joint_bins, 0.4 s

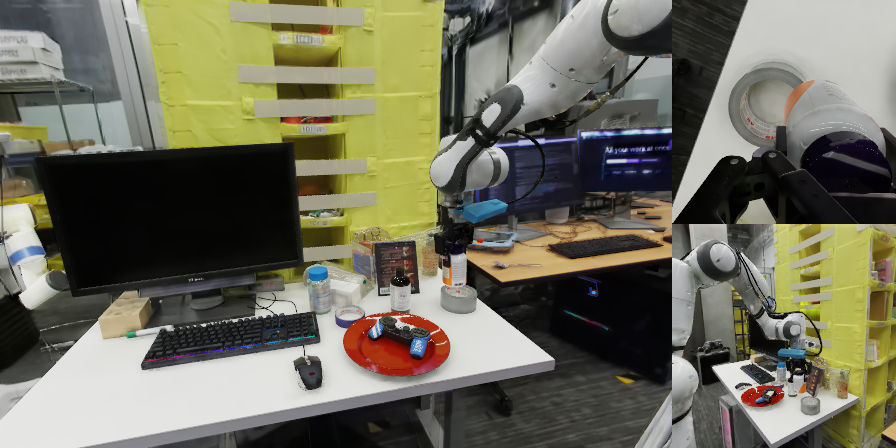R joints -10 11 -3 -125 0 136 -12, 541 -133 163, 0 -3 -100, 2 100 -3, 64. Camera 17 614 521, 80 -54 -26, -58 -82 -6

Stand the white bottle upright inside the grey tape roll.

119 143 128 134 131 137 118 71
